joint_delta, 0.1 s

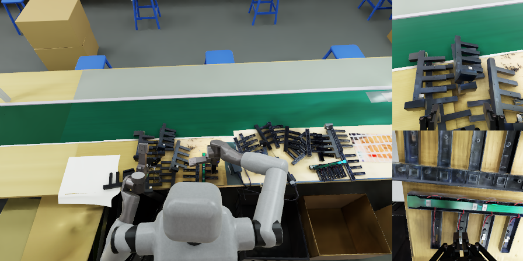R joints 75 26 -106 -78 20 46 52, 433 -112 22, 0 1 -100, 100 2 0, 4. L joints 7 26 7 -126 -38 58 20, 466 231 176, 80 -12 -59, -15 -99 -1, 70. Camera -136 -14 1333, 55 -1 -83, -4 -100 -2

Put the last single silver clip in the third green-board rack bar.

R500501502500501500500513
